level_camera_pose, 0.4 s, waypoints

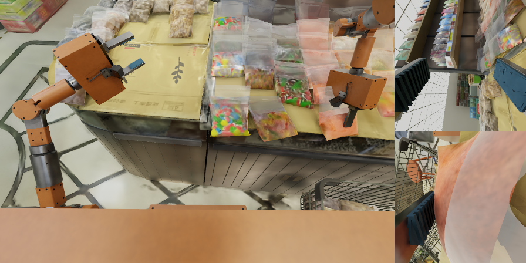R 501 536 382, 8 87 -49, -12 50 86, 50. L -171 312 450, 78 -10 61, 8 99 6, 73. Base. Camera 575, 0 85 53, 100 0 0
R625634345508587451488550586050 L457578362578490561508599506073 B500500500

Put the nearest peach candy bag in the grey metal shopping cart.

R625627349508587451487550586043 L457578362579490561508600506072
